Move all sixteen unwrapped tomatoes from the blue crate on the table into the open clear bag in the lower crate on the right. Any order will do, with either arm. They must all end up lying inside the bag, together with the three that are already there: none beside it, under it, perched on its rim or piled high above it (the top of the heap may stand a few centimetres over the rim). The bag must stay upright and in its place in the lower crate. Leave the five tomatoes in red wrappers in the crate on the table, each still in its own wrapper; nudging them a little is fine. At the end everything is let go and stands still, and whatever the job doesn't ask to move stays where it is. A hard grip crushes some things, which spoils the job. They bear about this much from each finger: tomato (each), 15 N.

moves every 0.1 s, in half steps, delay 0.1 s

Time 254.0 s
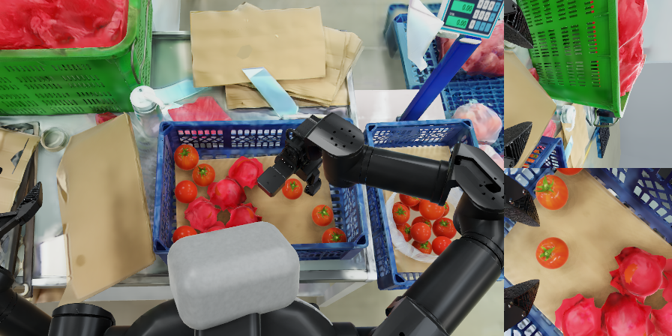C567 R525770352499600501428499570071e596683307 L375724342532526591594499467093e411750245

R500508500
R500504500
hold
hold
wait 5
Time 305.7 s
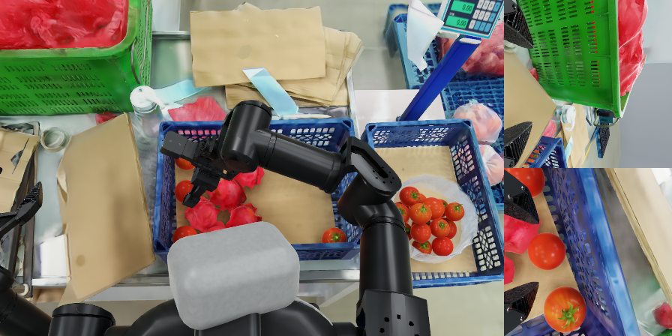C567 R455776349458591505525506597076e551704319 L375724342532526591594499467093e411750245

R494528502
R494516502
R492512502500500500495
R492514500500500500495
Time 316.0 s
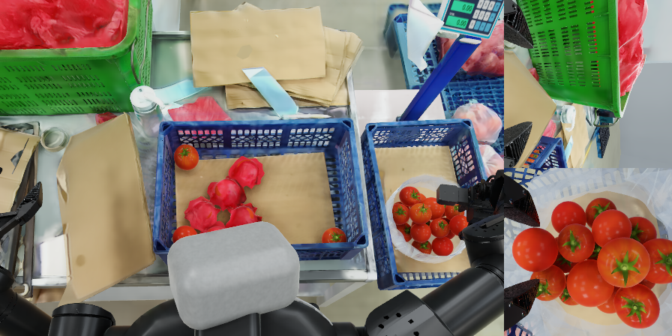C567 R651819338505600498517501598071e608701287 L375724342532526591594499467093e411750245

R500484500
R500476498
R498456500
R496442502
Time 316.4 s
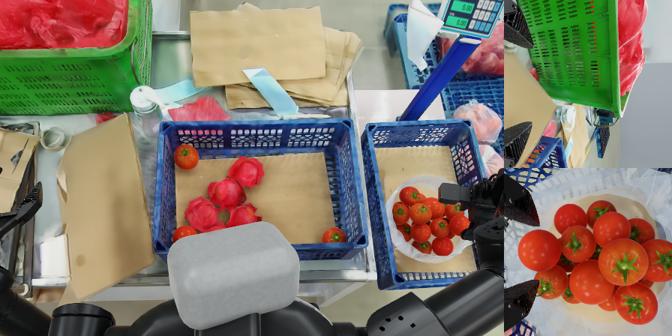C567 R652814337506600497517502598071e611695284 L375724342532526591594499467093e411750245

R480428509
R463424512
R439422519
R429422523
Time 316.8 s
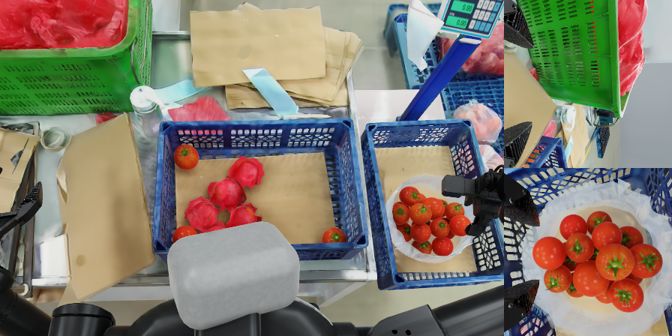C567 R647800338507600496518503598071e617685276 L375724342532526591594499467093e411750245

R431430523502496502500
R443440521
R463454512
R476462509
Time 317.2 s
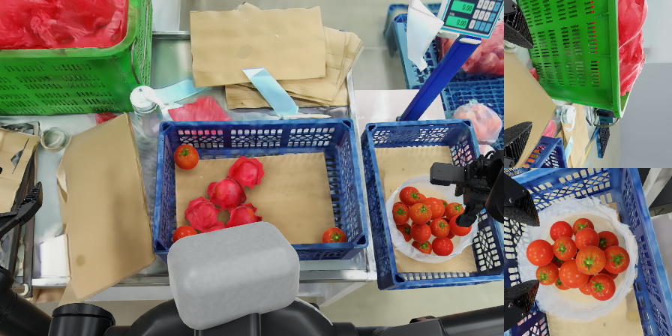C567 R635788341506600497517502599071e620681269 L375724342532526591594499467093e411750245

R490478504
R496492502
hold
hold
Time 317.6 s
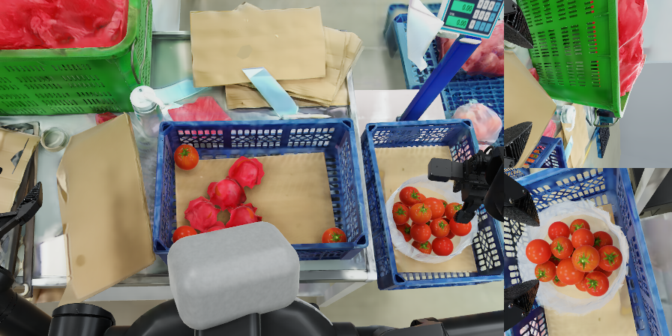C567 R634785341506600497517502599071e621680267 L375724342532526591594499467093e411750245

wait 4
R494484500500498500505
R490470500500498500505
R478448503500496502500
R470432503498494504500
R450416506498490506500
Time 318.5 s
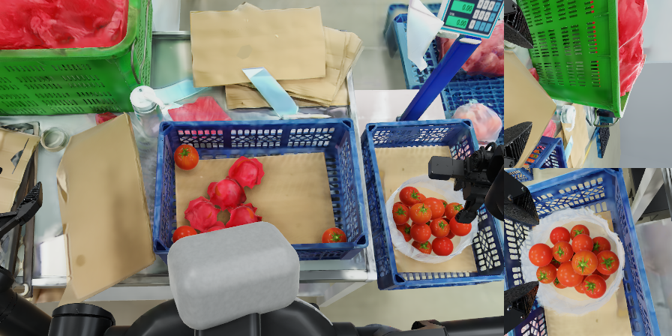C567 R630776340505600495514505599075e621679264 L375724342532526591594499467093e411750245

R436410505498488508500
R422418504496488508500
R420428502496488508500
R424446500496486508500
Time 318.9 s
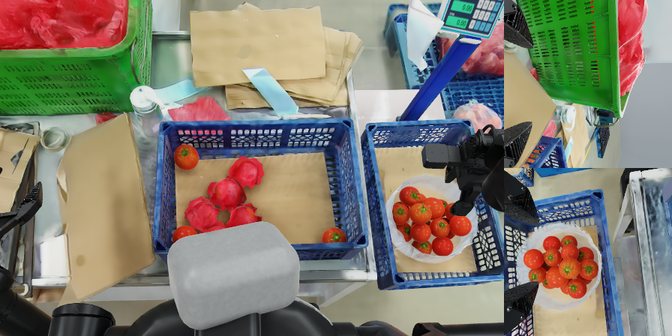C567 R616760339500600490505510599075e622678262 L375724342532526591594499467093e411750245

R430458501498488508500
R432468499498490506500
R430472499496490506500
R428476498496488508500
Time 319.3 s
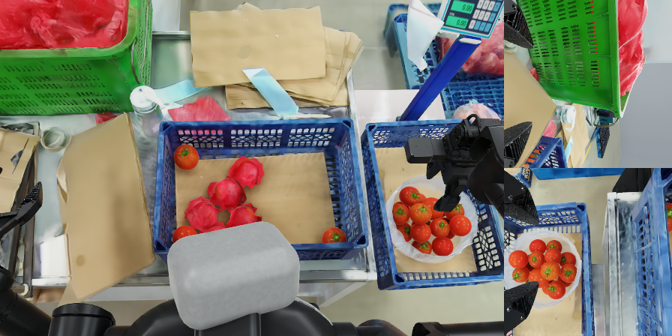C567 R602753338496599487498513599075e621676264 L375724342532526591594499467093e411750245

R430478499496488508500
R428480496496488508500
R426482494496488508500
R426486494496488508500
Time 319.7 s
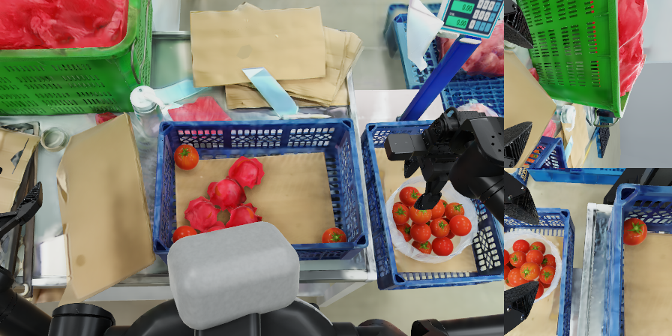C567 R588750337492598483489516598075e620674268 L375724342532526591594499467093e411750245

R428488494496488508500
R428490496496488508500
R426492496496488508500e490504532
R426494494496488508500e488506533
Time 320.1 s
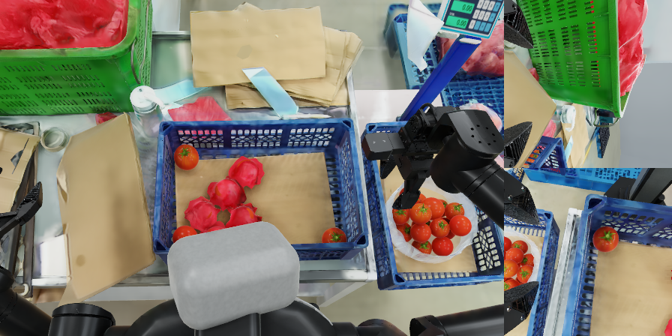C567 R574747337488597480480518596075e619673274 L375724342532526591594499467093e411750245

R424498490496488510500
R424500492496488510500
R426500492496488510500
R426502492496488508500
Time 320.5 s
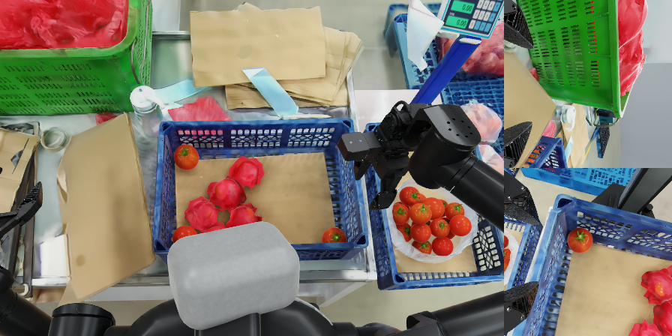C567 R559747335483595475471519594075e616673280 L375724342532526591594499467093e411750245

R426502492496490508500
R424504492496488510500
R426504492496488510500
R428506492496488510500
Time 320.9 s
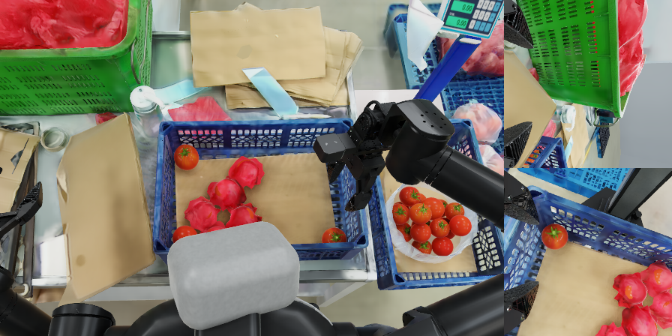C567 R544747333479594471463520591075e612673288 L375724342532526591594499467093e411750245

R428506492496490510500
R428508492496490510500
R428510492496490510500
R426510492496490510500
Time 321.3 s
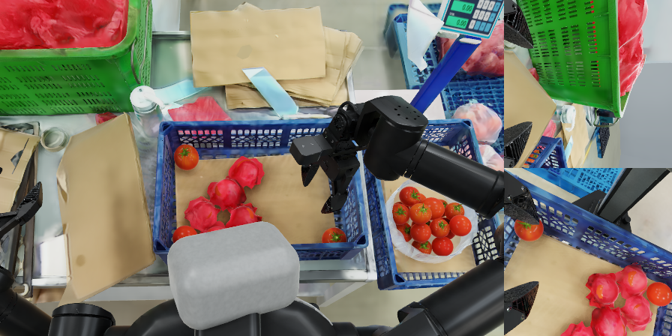C567 R530749332475591467455519587075e606674296 L375724342532526591594499467093e411750245

R426510492498490510500e468526536
R426512492498490510500e468530534
R426514492495490512500
R426514492495490512500
